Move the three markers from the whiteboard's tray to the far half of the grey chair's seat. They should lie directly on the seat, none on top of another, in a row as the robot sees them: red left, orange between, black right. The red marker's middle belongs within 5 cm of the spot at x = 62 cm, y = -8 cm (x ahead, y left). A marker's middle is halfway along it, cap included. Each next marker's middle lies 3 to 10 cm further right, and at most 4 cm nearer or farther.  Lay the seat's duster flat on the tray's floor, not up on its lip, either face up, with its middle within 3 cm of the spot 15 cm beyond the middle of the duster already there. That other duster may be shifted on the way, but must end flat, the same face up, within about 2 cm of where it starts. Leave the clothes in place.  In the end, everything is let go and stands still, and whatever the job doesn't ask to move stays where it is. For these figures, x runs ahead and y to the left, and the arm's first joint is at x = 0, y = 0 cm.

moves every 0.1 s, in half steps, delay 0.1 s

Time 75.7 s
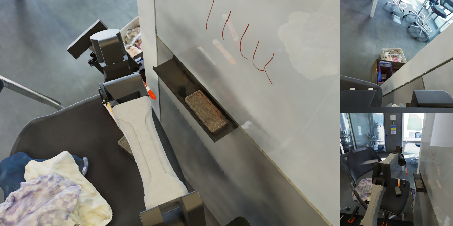C560 R468655375477547585578457546010

R427588494483496520490
R441580495483498517490
R436582489480496517490
R431580489482496522490
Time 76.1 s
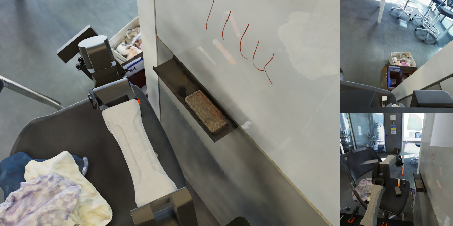C560 R458662374470549582579465550010

R442564491486498520490
R438564487486496520490
R432574485483496520490
R447580485480496515490
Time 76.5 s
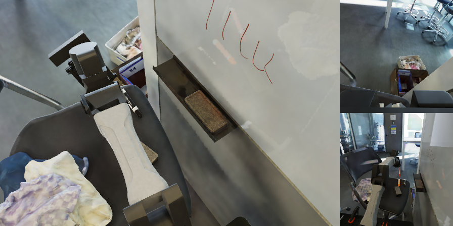C560 R449663373462545581581474552010

R447602482476498514490
R445604485476498516490
R451606490476500519490
R456614490473502519490
